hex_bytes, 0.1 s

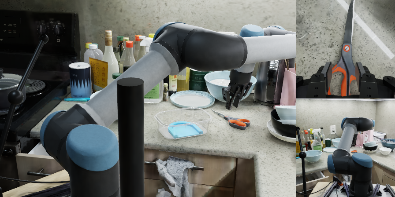R 313 554 1352, -10 97 23, 82 -5 57, 31. Camera 631, 0 37 93, 100 0 0

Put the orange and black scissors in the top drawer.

808804800800800800A36
